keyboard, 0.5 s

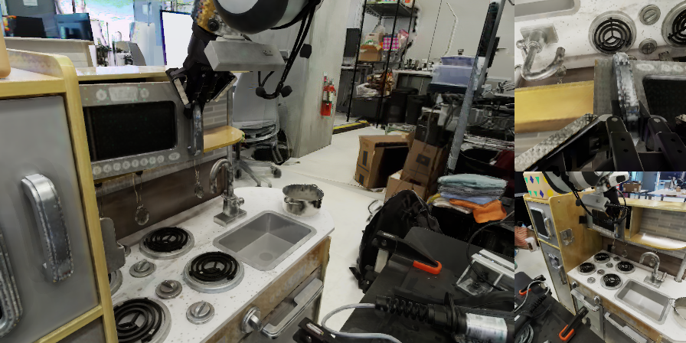R -118 123 625, -31 89 33, -74 -1 -67, 18. Camera 476, 2 36 93, 100 -4 0

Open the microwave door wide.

> d27 r1 s112 k3 e17 l2 x18
